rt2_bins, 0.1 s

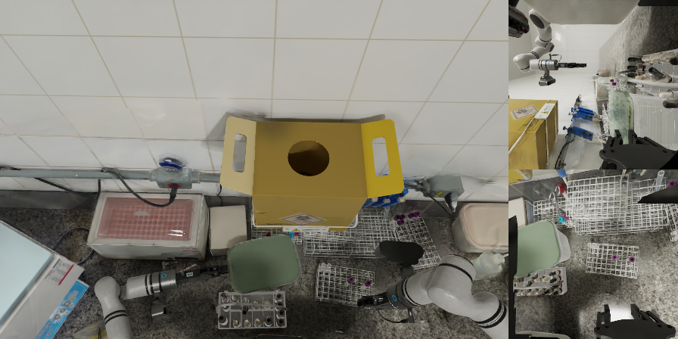R 214 -238 236, 0 17 -99, 0 -99 -17, 40. L 312 150 142, 23 -97 -5, -1 5 -100, 18. Camera 71 39 1200, 48 3 -88, 4 -100 -1

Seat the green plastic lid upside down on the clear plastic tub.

0 128 128 128 128 128 128 84 128 127 128 128 128 128 179
